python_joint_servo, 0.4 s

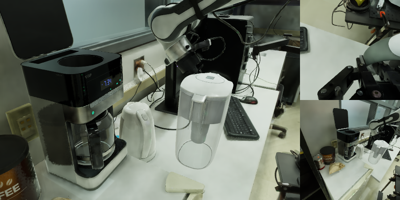R joints -19 35 -5 -84 -9 81 -30, 466 -251 319, -64 8 -76, -8 98 18, 21. Camera 407 512 654, 31 -84 -44, -94 -35 0
arm.servo_j([-0.331, 0.606, -0.088, -1.474, -0.158, 1.405, -0.527])
arm.gripper.move(0.021)

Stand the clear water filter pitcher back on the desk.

arm.servo_j([-0.322, 0.764, -0.093, -1.327, -0.327, 1.441, -0.734])
arm.gripper.move(0.000)
